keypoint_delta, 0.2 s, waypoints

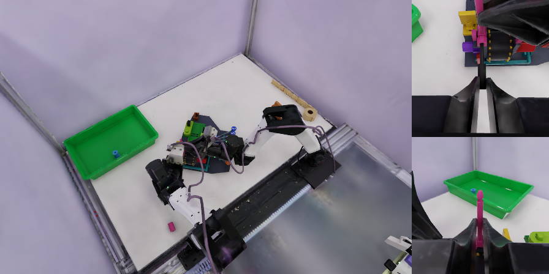R -92 893 554, -95 -24 20, 21 1 98, 7. L -117 936 482, 16 47 87, 98 3 -20, 12. Camera 1055, 0 83 55, 100 0 0

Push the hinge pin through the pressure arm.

R500500500502500507498500493 L500501503492498502515498498
